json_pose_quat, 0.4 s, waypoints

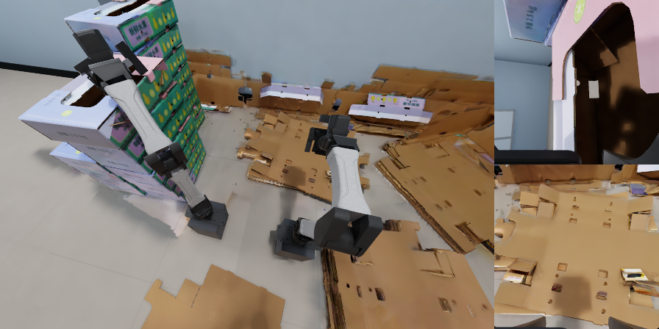R 333 -222 404, 73 -1 -69, -1 -100 -1, 73. L 216 606 667, 44 83 -35, 3 -40 -92, 65. Camera -177 -25 959, 55 13 -83, 24 -97 0
{"right": {"position": [0.333, -0.222, 0.404], "rotation": [0.000, 0.919, -0.007, 0.395], "gripper": 0.073}, "left": {"position": [0.216, 0.606, 0.667], "rotation": [0.537, -0.813, 0.112, -0.196], "gripper": 0.065}}

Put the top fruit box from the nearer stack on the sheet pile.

{"left": {"position": [0.216, 0.631, 0.680], "rotation": [0.559, -0.794, 0.105, -0.216], "gripper": 0.031}}
